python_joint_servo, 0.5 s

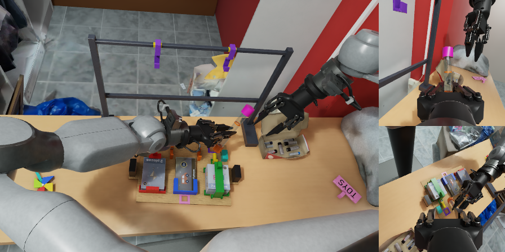R joints 70 30 -102 107 33 20 -65, 396 -136 237, -6 47 -88, 58 73 35, 51. L joints 153 45 -88 -102 -84 -13 19, 440 -75 163, 18 -95 -27, -95 -23 20, 21. Camera 15 232 873, 53 -20 -83, -16 -98 14
right.servo_j([1.217, 0.527, -1.788, 1.874, 0.585, 0.349, -1.138])
right.gripper.move(0.051)
left.servo_j([2.668, 0.782, -1.529, -1.773, -1.463, -0.220, 0.327])
left.gripper.move(0.021)

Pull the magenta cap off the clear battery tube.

right.servo_j([1.319, 0.600, -1.758, 1.858, 0.533, 0.372, -1.221])
right.gripper.move(0.050)
left.gripper.move(0.008)
